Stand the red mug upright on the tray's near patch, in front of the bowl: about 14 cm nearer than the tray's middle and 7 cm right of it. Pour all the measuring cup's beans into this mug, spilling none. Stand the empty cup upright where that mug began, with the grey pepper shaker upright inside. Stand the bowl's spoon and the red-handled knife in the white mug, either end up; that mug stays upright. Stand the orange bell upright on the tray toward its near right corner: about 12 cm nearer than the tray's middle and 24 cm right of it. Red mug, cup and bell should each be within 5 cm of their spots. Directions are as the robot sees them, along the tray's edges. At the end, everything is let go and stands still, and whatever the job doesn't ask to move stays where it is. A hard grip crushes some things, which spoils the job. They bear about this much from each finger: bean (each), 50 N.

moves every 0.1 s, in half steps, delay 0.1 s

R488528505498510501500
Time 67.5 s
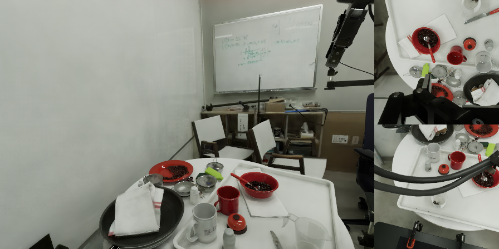C514 R584496362489593534443522420083e696451286

R478554513495518503500
R467578519493526502500
R471566516494522501500
R467568517492524500500
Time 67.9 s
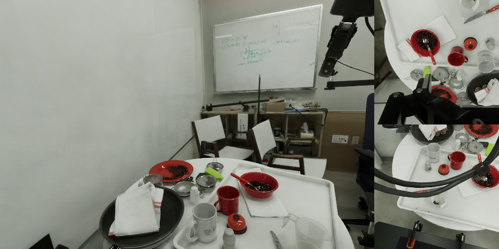C514 R581504364491594533437520425083e693449287

R465570516491528504500
R460580519491532504500
R470562515493524504500
R468566515493524502500
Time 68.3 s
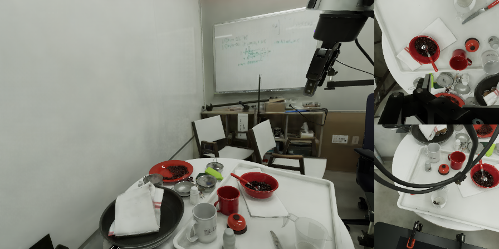C514 R578513366493595531429517432083e687446289

R464568514491526504500
R459578517491532504500
R468562513491524504500
R468566515491526504500
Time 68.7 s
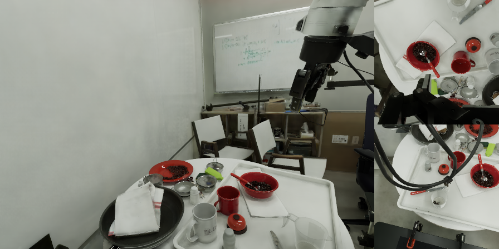C514 R573523368496596529421514440083e680443292

R465570516491528504500
R460580519491532504500
R468564513493524502500
R466568514491524502500
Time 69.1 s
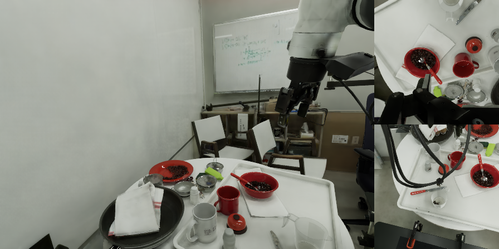C514 R569535371498597526414511451083e671440298

R463570518491526504500
R458578521491530504500
R465558518493524502500
R460562519493526502500
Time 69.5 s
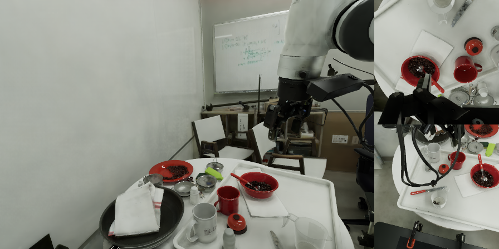C514 R565545372499598522408508461083e663438304

R457566523493528502500
R453576525493530502500
R463558524494522501500
R461564525494524501500
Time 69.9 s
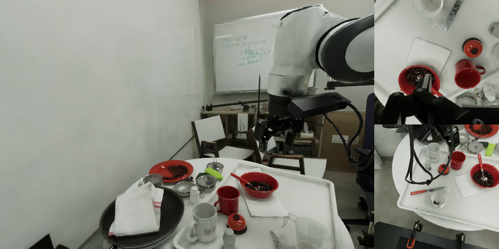C514 R561554374500598518404505471083e656438310

R458568529494526501500
R454578530494530501500
R461562525496522501500
R457566524496522501500
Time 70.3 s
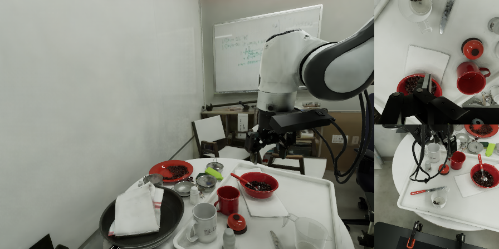C514 R557564376501599515401503483083e648439320

R456570526495526503500
R452578529493530502500
R461562525496522501500
R460568529494524501500
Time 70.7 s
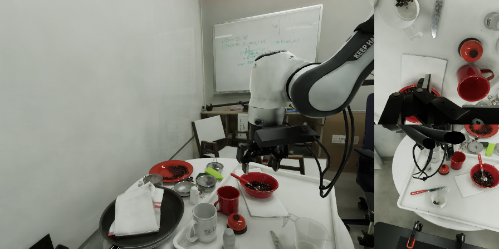C514 R553574378501599512400502495083e640442329

R459572531494526501500
R455582534493530502500
R464564530496522501500
R460570529496522501500
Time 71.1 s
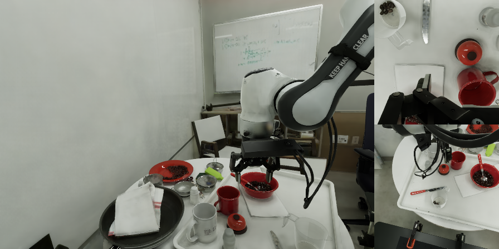C514 R548585381501600507400501508083e632448339

R458574529496526501500
R454578528496528501500
R461566525498522501500
R463562524498520501500
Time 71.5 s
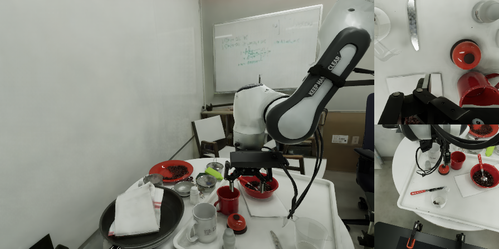C514 R544595383501600503402500520083e626453346

R468552523500518500500
R470544522500516500500
R472538520500514500500
R477532519500512500500
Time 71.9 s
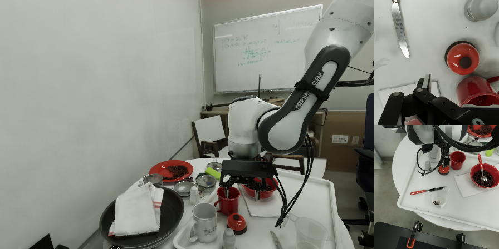C514 R541601384500600501404500527083e621458350

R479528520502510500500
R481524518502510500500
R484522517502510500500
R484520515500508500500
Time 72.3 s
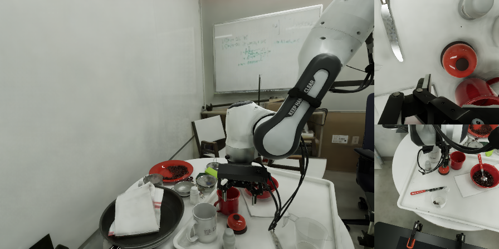C514 R539606385500600500405500531083e619462353

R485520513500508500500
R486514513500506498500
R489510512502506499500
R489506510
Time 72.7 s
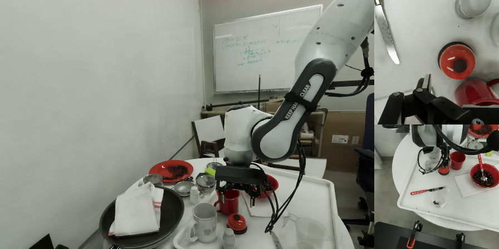C514 R538608386500600499406500533083e617463354

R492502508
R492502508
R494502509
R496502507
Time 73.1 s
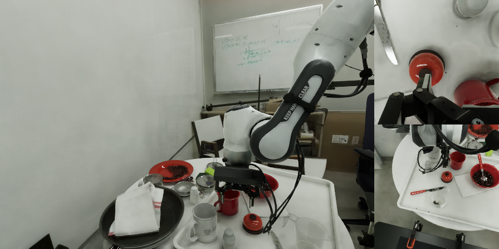C514 R537608387500600500406500534083e617464354

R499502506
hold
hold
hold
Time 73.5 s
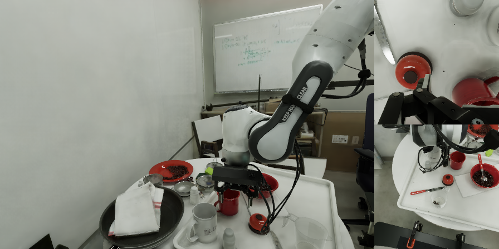C514 R537608387500600501406500535083e616464354

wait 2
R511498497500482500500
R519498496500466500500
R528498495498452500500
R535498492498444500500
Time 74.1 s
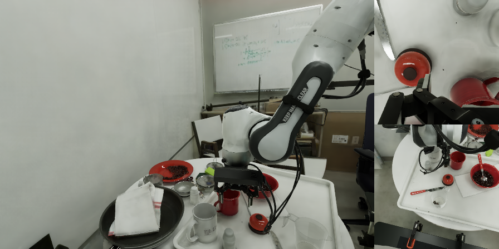C514 R537609388500600502403500525083e616464354

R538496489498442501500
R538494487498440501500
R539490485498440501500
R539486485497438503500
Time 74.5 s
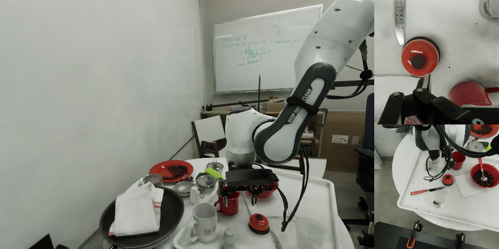C514 R542610387502600501400502497083e619464356

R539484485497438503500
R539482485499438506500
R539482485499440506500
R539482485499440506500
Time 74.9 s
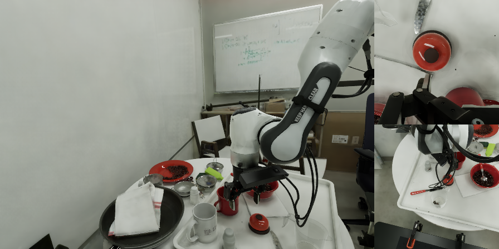C514 R545610387502600500404502472083e621463358

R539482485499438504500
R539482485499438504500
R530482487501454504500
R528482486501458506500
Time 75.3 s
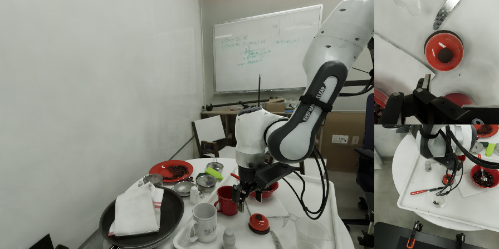C514 R550610386502600500417502444083e624462359

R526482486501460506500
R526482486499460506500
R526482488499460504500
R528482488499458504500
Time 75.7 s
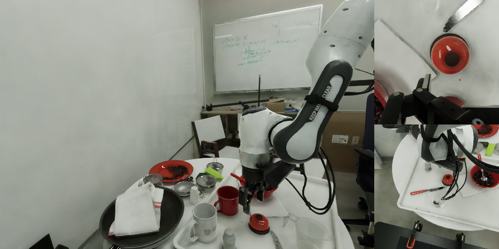C514 R552610385502600500427501432083e626461359

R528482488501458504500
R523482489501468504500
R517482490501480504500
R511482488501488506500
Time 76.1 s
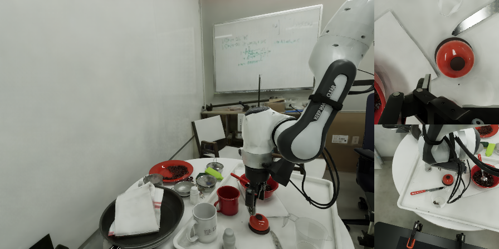C514 R555610385502600500438501421083e628461360

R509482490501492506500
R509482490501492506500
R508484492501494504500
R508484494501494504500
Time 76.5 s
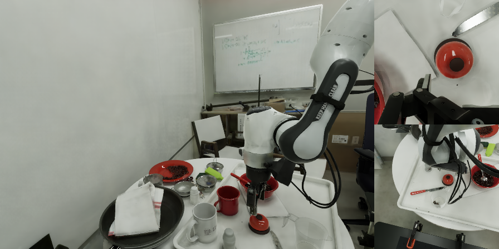C514 R555610385501600500441500420083e629460360

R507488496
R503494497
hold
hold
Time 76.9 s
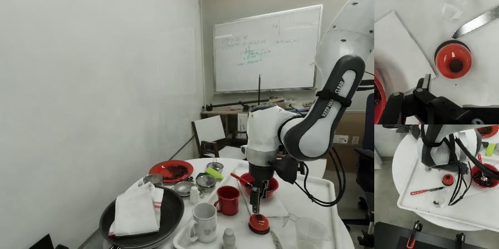C514 R556608384499600500442500418083e631458359

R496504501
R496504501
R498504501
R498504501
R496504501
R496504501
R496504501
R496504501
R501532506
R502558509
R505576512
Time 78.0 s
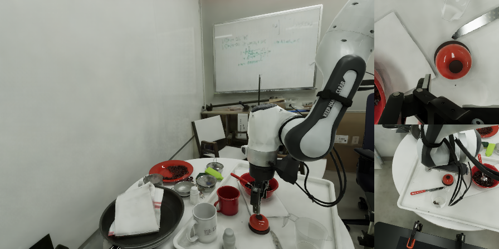C514 R557609384499600501443500418083e630459359

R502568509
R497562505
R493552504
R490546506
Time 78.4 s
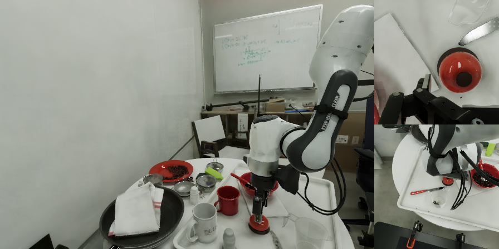C514 R558619384499600499444499417083e627465364

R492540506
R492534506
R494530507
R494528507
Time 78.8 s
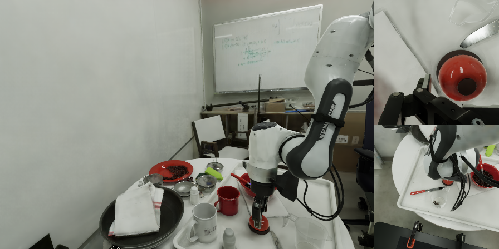C514 R558624384499600499444499417083e624468365

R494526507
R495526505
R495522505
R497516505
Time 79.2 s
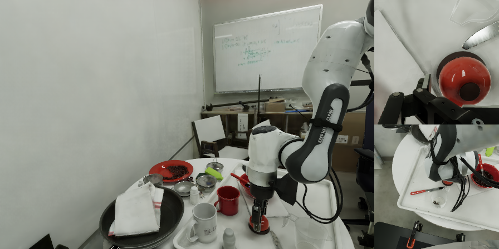C514 R558627384499600499444499417083e623470366

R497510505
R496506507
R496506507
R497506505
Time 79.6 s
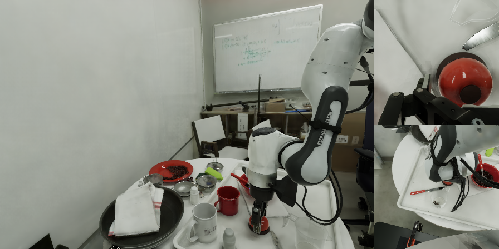C514 R558627384499600499444499417083e622471366

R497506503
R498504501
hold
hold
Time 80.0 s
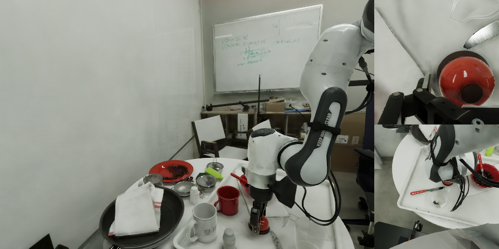C514 R557628385499600500442500418083e621471366

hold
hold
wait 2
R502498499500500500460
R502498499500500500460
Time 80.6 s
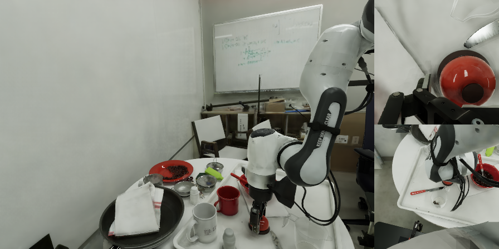C514 R557628385499600500442500418081e621471366

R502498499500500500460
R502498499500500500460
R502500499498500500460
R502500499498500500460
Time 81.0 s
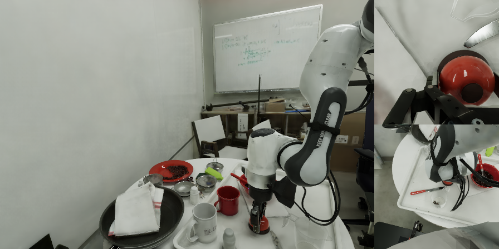C514 R557628385499600500442500418065e621471366

R502500499498500500460
hold
hold
hold
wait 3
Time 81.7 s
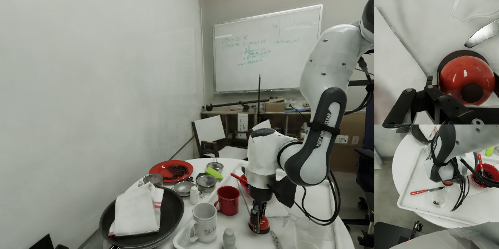C514 R557628385499600500442500419065e621471366

hold
hold
hold
hold
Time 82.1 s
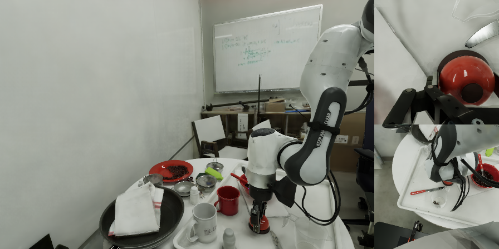C514 R557628385499600500442499418065e621472367

hold
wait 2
R500452500
R502404500
R528374521
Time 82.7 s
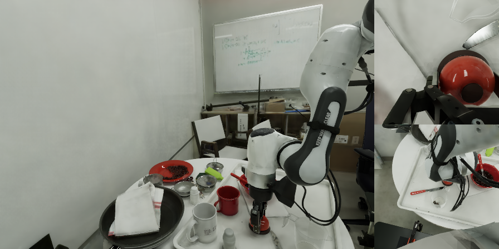C514 R557626384499600498442498418065e624469366

R561358546
R590388561507500498490
R604424564507500498490
R603456560506500499490
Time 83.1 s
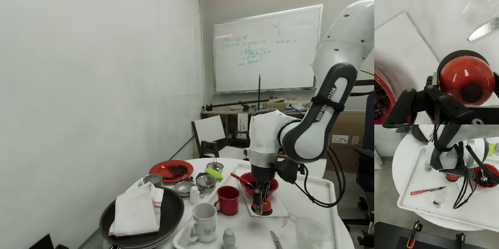C514 R564611392500600498442498418065e633461363

R573474538
R565480538
R561482544
R567480553505502503490
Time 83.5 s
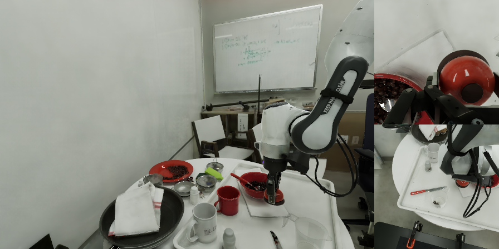C514 R577610398501600497443499418065e640457363

R555480546505502503490
R558480551507502504490
R561480554507500504490
R570480560507500504490
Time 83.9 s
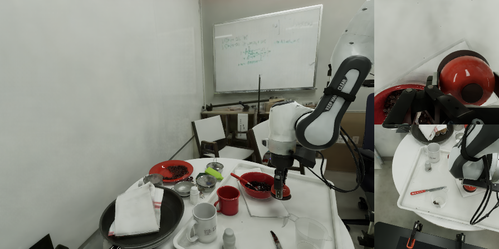C514 R586610404501600497442498418065e645457364

R559480552507500504490
R563482554507502504490
R564482557507502504490
R571482563507502504490
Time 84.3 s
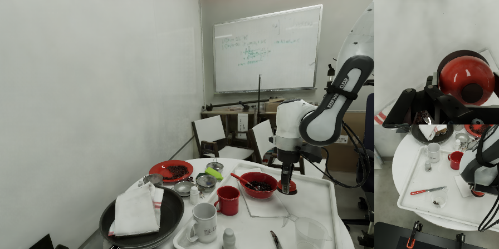C514 R594610410501600497442498418065e649456364

R559482554508500502490
R562482556508500502490
R564482559508500502490
R570480567508502502490
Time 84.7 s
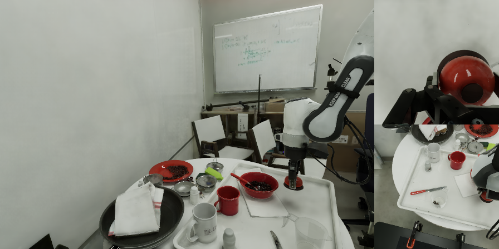C514 R605610417500600496443497418065e654456365

R557480561510502502490
R561484564508502502490
R562488567508500502490
R571492573508500502490
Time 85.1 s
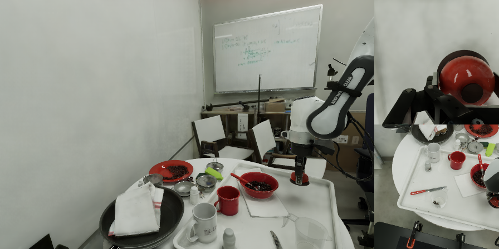C514 R614609423500600497442497418065e658456366

R557494563508500500490
R554516558506502501490
R546536557
R545552558
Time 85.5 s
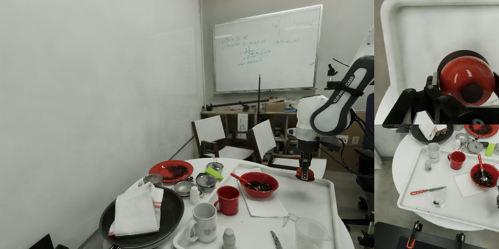C514 R624610429500600498442498419065e661457367

R534546554
R520552546506500501490
R507550537508498500490
R502548533508498500490
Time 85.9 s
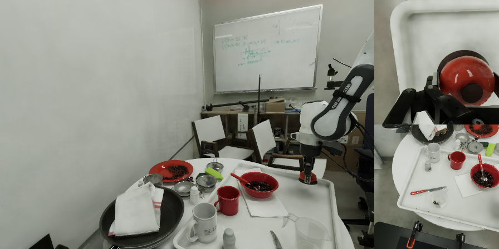C514 R629618432499600496441496419065e663462373

R499544531509498498490
R499536531509498498490
R499528531511500498490
R499524531511500498490
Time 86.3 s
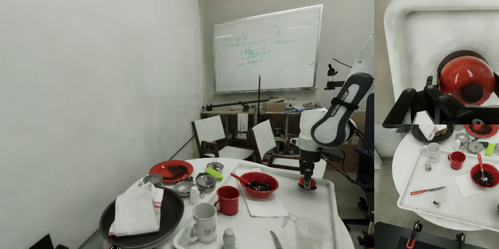C514 R629624432499600496442496418065e662467377

R501520529511500498490
R501520529509502496490
R501518529509502496490
R499514529509502496490
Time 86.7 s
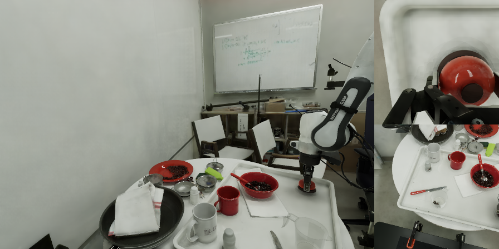C514 R629627433499600496443496418065e662469378

R499508529509502498490
R501504529511502498490
R502502527511502498490
R502502525509502498490
